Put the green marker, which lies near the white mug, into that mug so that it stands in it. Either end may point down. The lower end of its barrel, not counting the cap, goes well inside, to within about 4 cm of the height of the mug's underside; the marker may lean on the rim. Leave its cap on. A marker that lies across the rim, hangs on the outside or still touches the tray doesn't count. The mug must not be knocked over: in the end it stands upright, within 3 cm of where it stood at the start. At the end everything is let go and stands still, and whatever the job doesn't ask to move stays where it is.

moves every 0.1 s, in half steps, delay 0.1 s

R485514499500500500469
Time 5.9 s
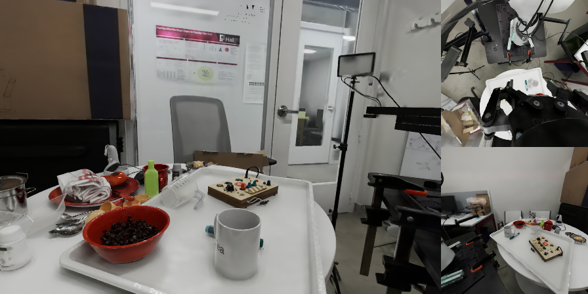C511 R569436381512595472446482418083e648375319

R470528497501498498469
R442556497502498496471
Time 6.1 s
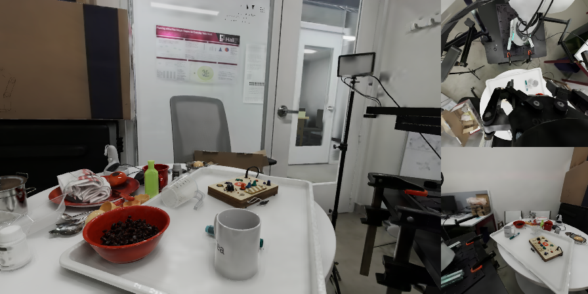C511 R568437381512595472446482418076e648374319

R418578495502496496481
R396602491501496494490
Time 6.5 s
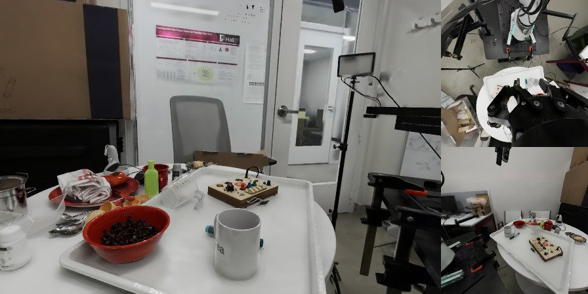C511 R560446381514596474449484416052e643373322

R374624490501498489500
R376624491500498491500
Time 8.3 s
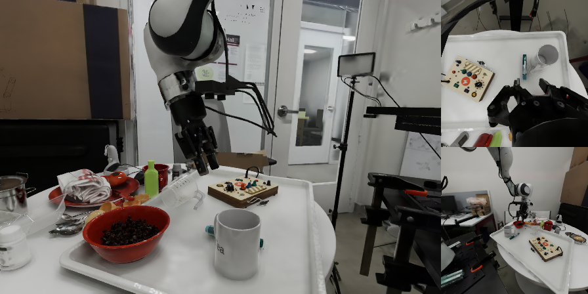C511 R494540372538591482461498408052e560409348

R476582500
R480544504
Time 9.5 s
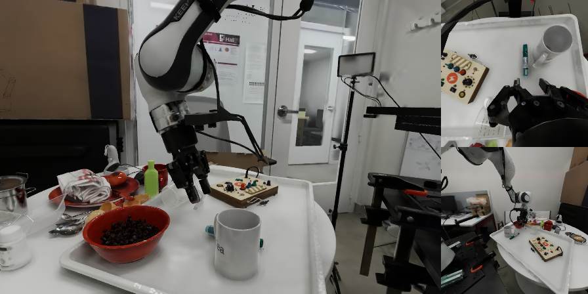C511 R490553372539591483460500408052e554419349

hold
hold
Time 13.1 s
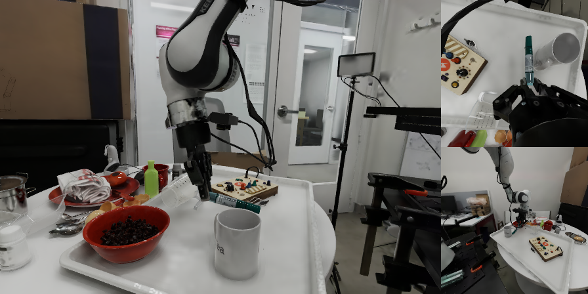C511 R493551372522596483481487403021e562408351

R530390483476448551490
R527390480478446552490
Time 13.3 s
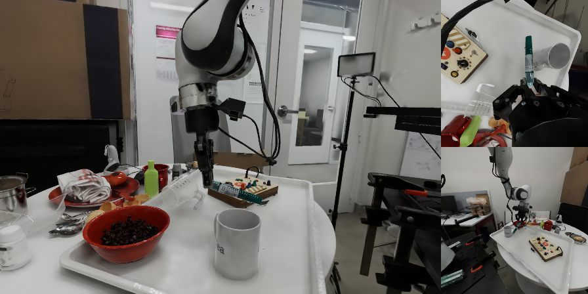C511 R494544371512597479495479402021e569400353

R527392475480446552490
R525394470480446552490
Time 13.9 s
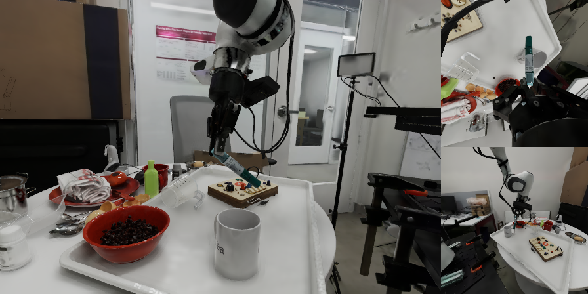C511 R498524363486591461542470414021e588386355

R527440424483446554490
R526450415481446555490
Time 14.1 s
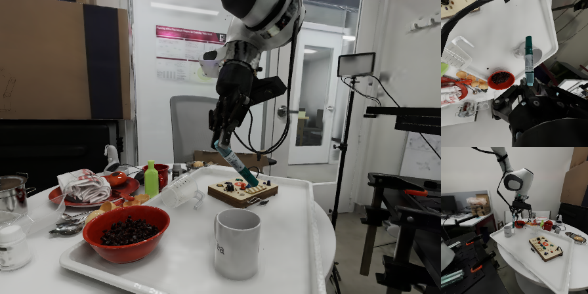C511 R499520358479587455556473421021e592384353

R524462412481444555490
R519470412480446557490
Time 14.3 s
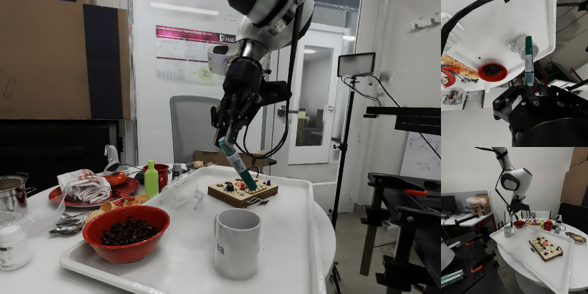C511 R502518352474582448568478431021e594382353

R513478420482450553490
R507482428482456549490
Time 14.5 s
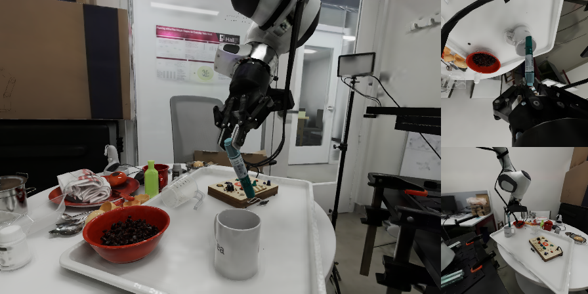C511 R504517345472576441579484441021e596382353

R498488437485464542490
R493492444486470535490
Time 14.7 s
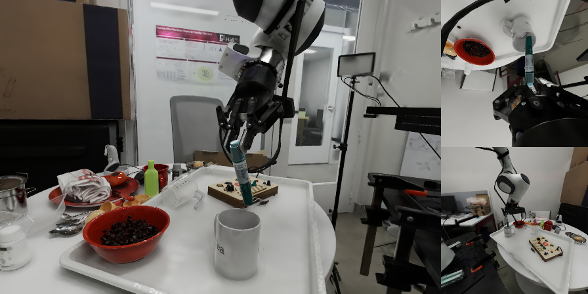C511 R506517340471571436586490451021e596382354

R488490464488480525490
R485486480489488519490
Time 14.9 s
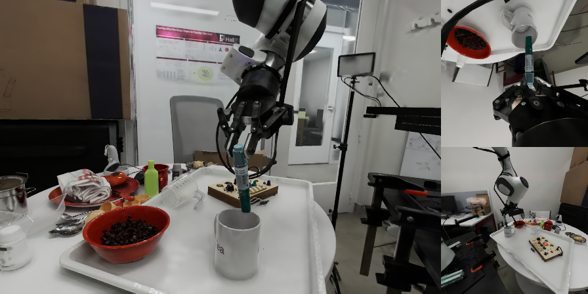C511 R507518336471568432590495457021e595383355

R482480492491492514490
R481476498492496512490
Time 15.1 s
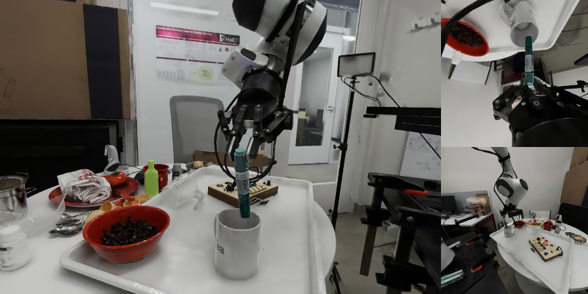C511 R507519334472566431591496459021e595383356

R478476499493496510490
R478476499495496511490
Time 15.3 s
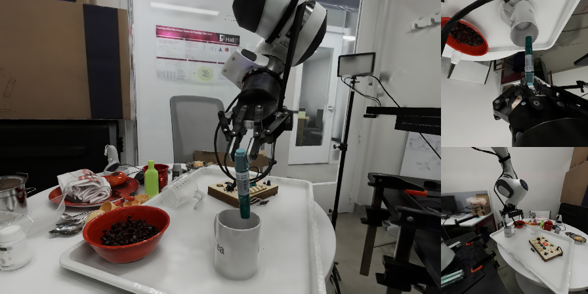C511 R507519334472566430591497460021e595384357

R480480500496498509490
R487486500497500507490
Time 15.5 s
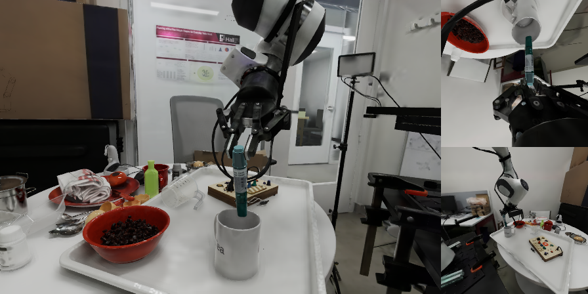C511 R506517334471564429592498460021e595384357

R494494499
hold
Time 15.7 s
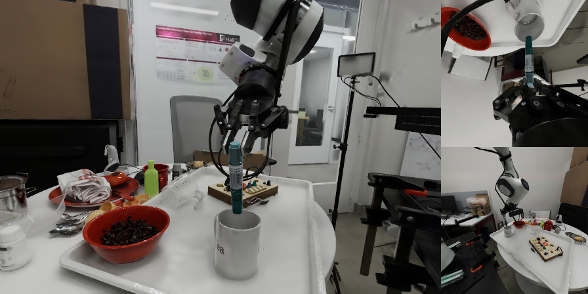C511 R505516334469563429592500460021e595384357

hold
hold
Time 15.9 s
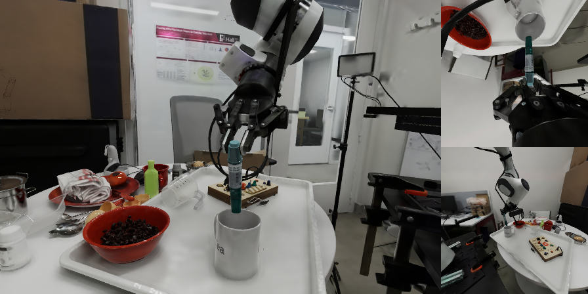C511 R505516334469563429592500460021e595384357

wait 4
R501514503
R501526503
R503548508
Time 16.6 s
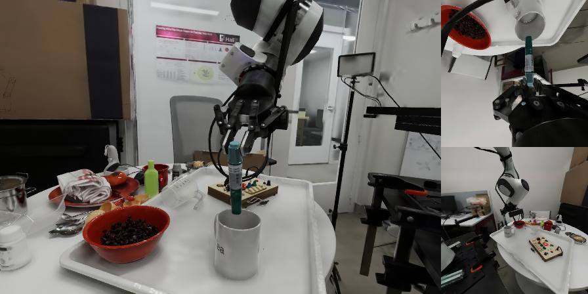C511 R505516334469562428592500461021e595384357

R502566514
R504594524
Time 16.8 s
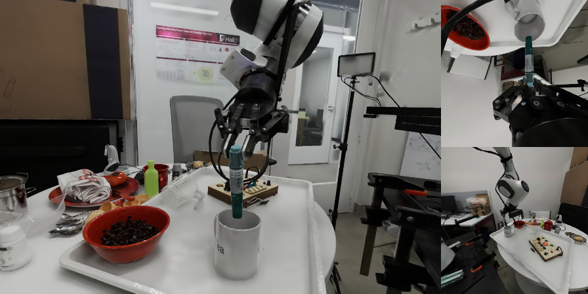C511 R505519333469562428592500461021e594385359

R504616529
R502612528
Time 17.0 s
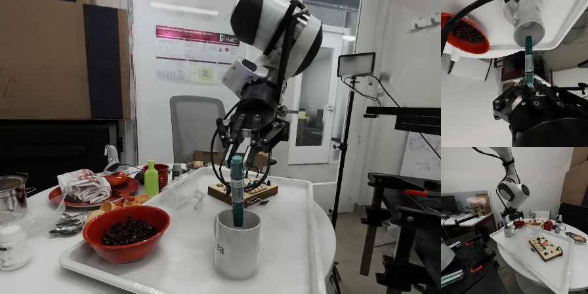C511 R506524335468562428592500460021e592388363

R501600522
R499576517
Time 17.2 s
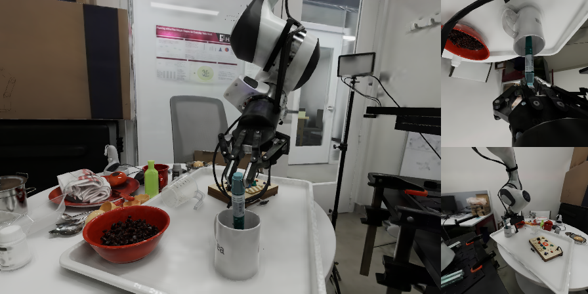C511 R507531337467561428591500459021e590393368

R498558514505494498490e482546538
R499542513506494496490e489532528
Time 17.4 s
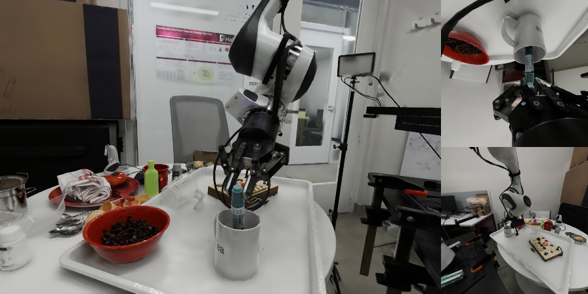C511 R507536337467560427591500459021e588397372

R499532511506496496490
R499520511506498496490
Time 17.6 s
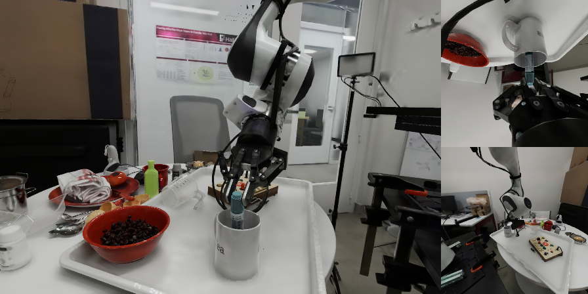C511 R507538338468560427592500460021e587399374

R500514509506498496490
R501512507506498496490
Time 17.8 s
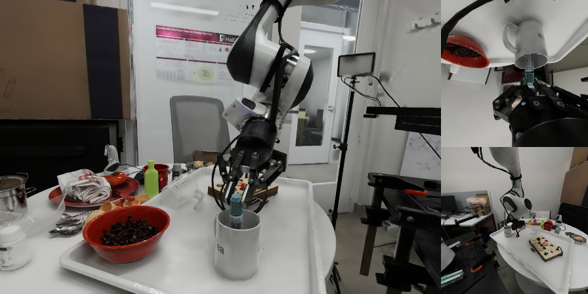C511 R507540338468560427591500460021e587400375

R502510505506498496490
R504510506506498496490
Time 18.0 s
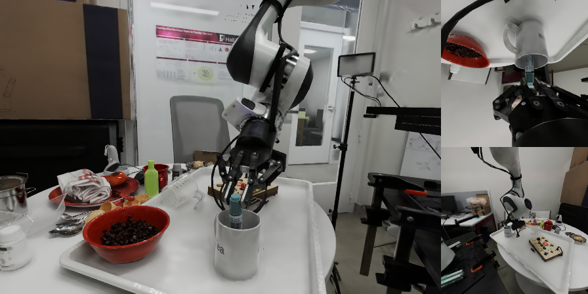C511 R506540338468561427592500460021e587400375

R503508504
R504506502
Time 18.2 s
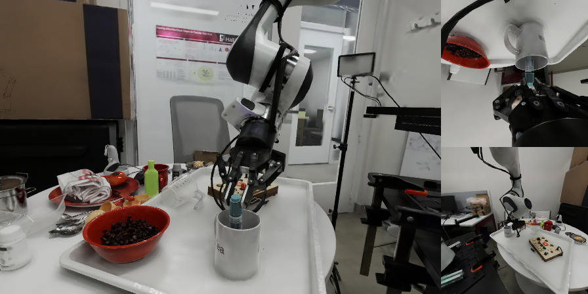C511 R507540339469562428592501460021e587401375

hold
hold
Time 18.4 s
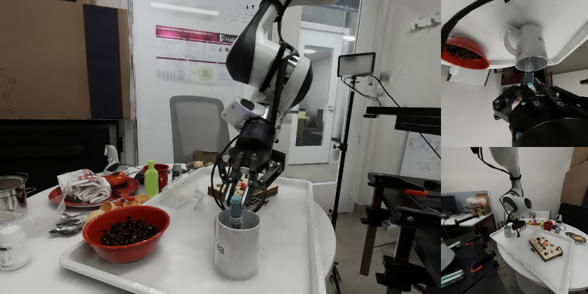C511 R507541339469563429592500461021e587401375

R502500501498500499540
R500498500500500500540
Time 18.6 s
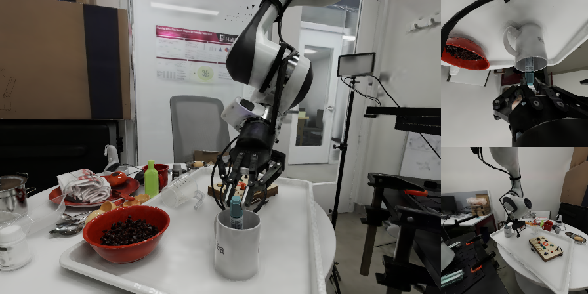C511 R507541339469563429592500461021e587401375

R500498500500500500540
R500498500500500500540
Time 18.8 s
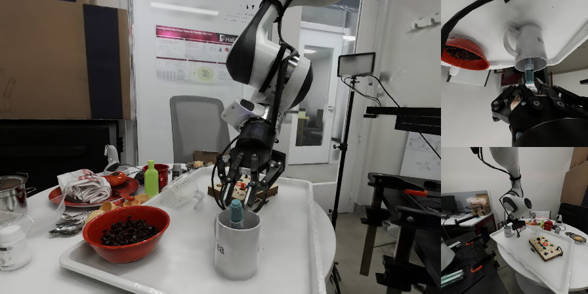C511 R507541339469563429592500460029e587401375

R504490506500500500540e514498509
R507482514500500500537e522492506
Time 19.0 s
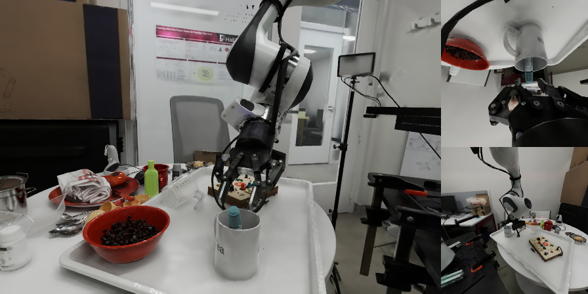C511 R507541339469563429592500461050e587401375

R512466526500500500529
R519454535500500500520
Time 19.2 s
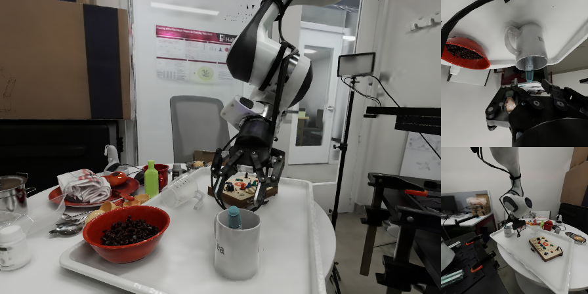C511 R507540340469563429592500460067e588401376

R526426543500498500512
R533400548
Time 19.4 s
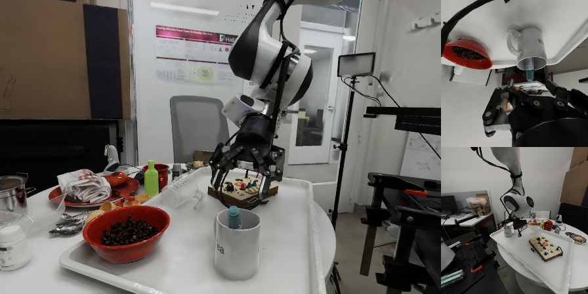C511 R507538343468563429592500460081e590400377

R533394542
R535396534
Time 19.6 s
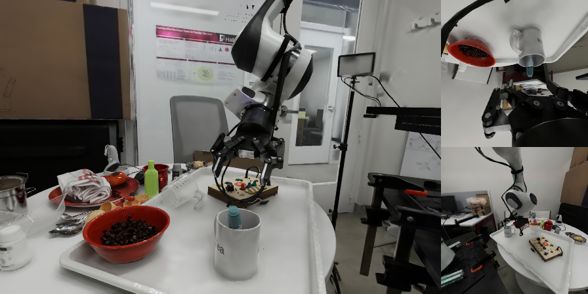C511 R507532347468562428592501460083e593396375

R534416518
R532434506
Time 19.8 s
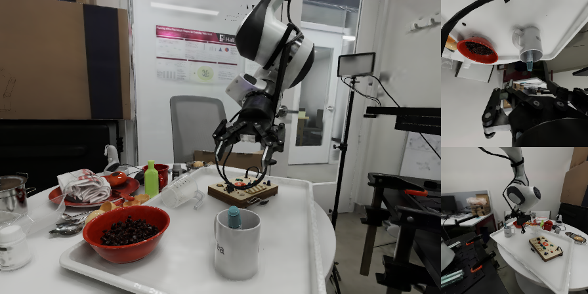C511 R508527351468562428591501460083e596393372

R528456498
R523472493
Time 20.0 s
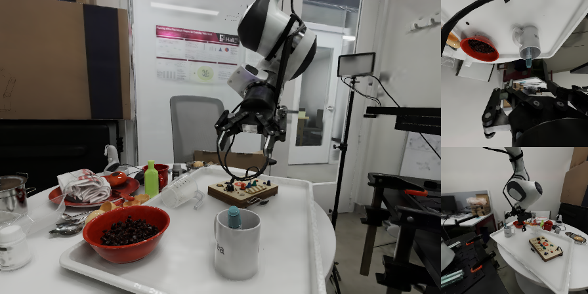C511 R509521352468563429592501460083e598389369

R519482491
R518486491
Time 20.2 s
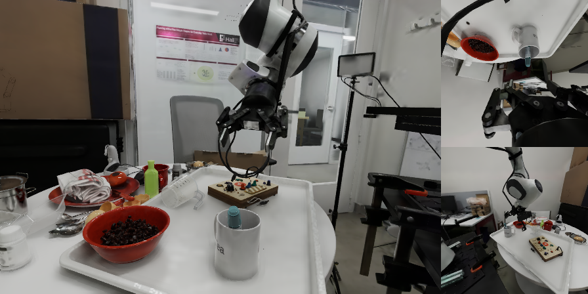C511 R510520352469563429592501460083e599388367

R515486492
R513486495
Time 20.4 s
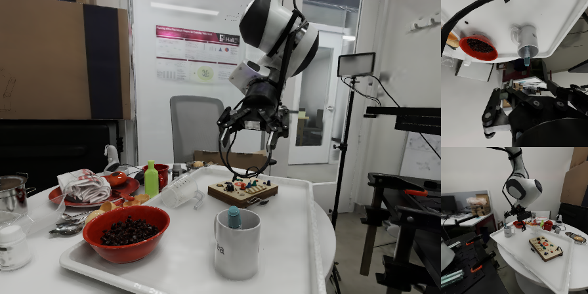C511 R511520352469563429592500460083e599388367

R508488497
R504492500
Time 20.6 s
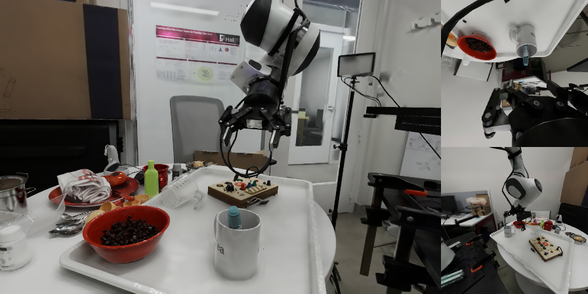C511 R512519351470563428592500461083e599387366

hold
hold
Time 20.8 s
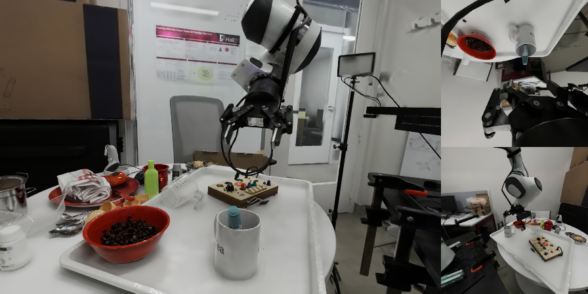C511 R512518351470563428592500461083e600386365

hold
R497504501
